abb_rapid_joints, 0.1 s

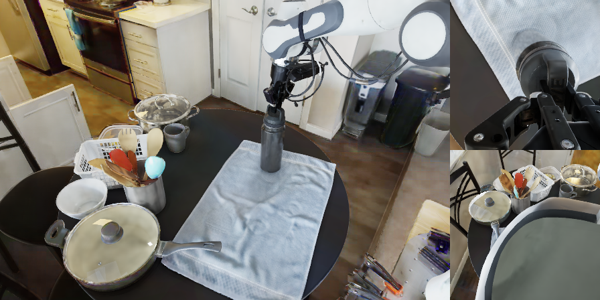R joints -19 37 -4 -85 8 121 -16, 660 -249 272, -1 8 -100, 18 98 8, 20. Camera 209 552 834, 50 -58 -64, -76 -65 -1
MoveAbsJ [-18.6,37.4,-4.3,-85.2,8.1,120.6,-15.7], vmax, fine, tool0;
g_MoveTo 19.9;

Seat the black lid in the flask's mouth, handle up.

MoveAbsJ [-15.8,34.9,-6.0,-90.8,4.8,125.9,-13.0], vmax, fine, tool0;
g_MoveTo 0.0;
